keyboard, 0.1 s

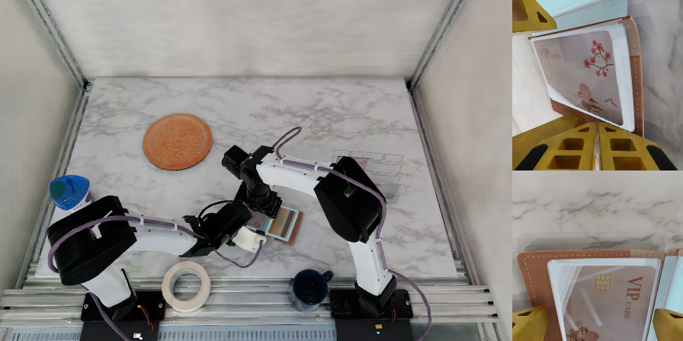R 14 930 417, 0 100 -1, 93 0 -36, 68. L -29 927 393, 34 73 59, -42 68 -60, 0. Camera 944, 1 86 51, 100 -1 0

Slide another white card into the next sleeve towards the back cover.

R> x6
